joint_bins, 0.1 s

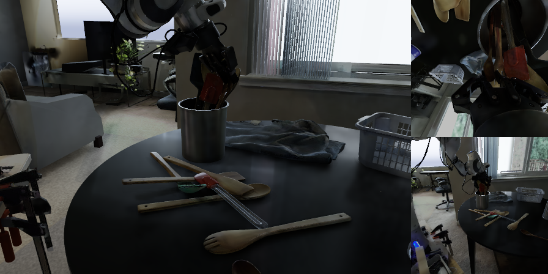R joints 7 20 1 -114 -21 166 7, 727 107 223, 53 -1 -85, -28 94 -19, 35. Camera 417 -732 373, 26 90 -34, 96 -27 0

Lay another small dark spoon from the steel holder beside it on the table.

119 124 138 135 143 117 109 0
